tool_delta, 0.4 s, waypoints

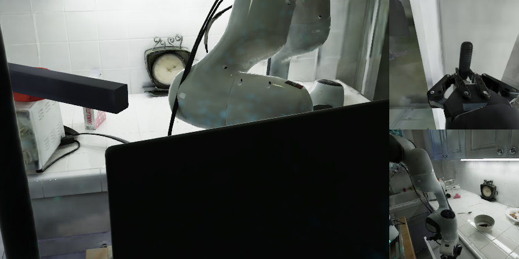R 347 730 1102, -1 100 -2, -21 2 98, 28. Camera 648, 0 43 90, 100 0 0

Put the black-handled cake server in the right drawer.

R488505556498499501472
